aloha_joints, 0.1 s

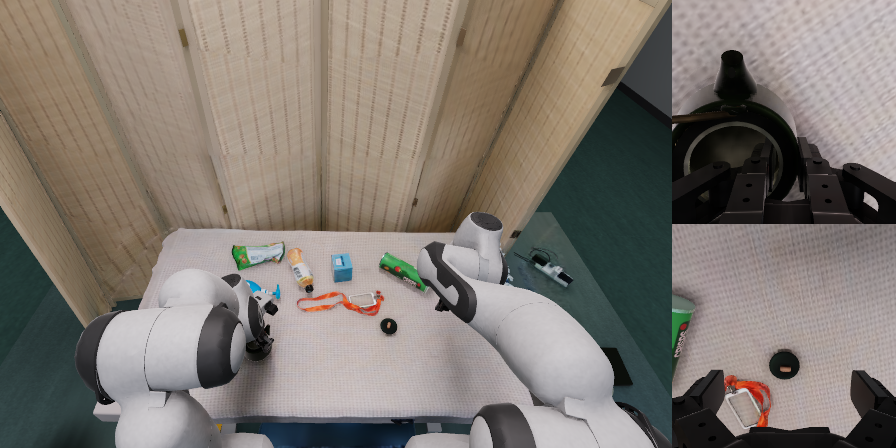R joints -4 -21 -5 -145 3 125 48, 422 -299 279, 4 7 -100, -97 23 -2, 85. L joints 5 4 -6 -157 -19 154 6, 363 236 61, -11 -16 -98, -54 -82 19, 15. Camera -96 21 1134, 68 -2 -73, -1 -100 2
[0.094, 0.068, -0.102, -2.743, -0.339, 2.683, 0.105, 0.18, -0.064, -0.360, -0.083, -2.524, 0.054, 2.187, 0.843, 1.00]

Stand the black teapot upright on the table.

[0.041, -0.036, -0.143, -2.746, -0.325, 2.595, -0.013, 0.00, -0.081, -0.153, -0.121, -2.394, 0.129, 2.281, 0.874, 1.00]
